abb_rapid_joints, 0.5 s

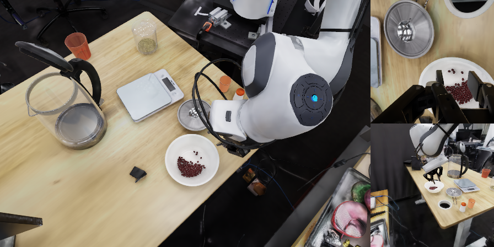R joints 26 36 -8 -100 -15 125 48, 600 132 122, -9 -35 -93, 33 87 -36, 38. Camera 866 188 715, -39 -22 -89, -50 87 0
MoveAbsJ [25.9,35.6,-8.4,-100.5,-14.9,124.6,47.9], vmax, fine, tool0;
g_MoveTo 38.0;

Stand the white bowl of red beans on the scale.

MoveAbsJ [29.2,50.7,-7.6,-77.4,-19.2,113.6,40.5], vmax, fine, tool0;
g_MoveTo 37.4;
